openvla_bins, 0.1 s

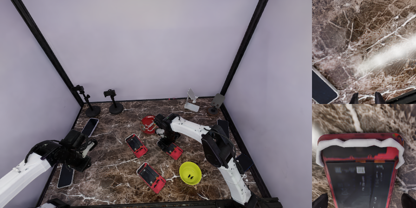R 80 254 859, 3 69 73, 68 -55 49, 94. L -343 301 685, 10 56 82, 91 27 -30, 24. Camera 826, -3 -68 -73

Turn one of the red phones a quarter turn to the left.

128 128 128 128 128 128 255 128 128 128 128 128 128 66
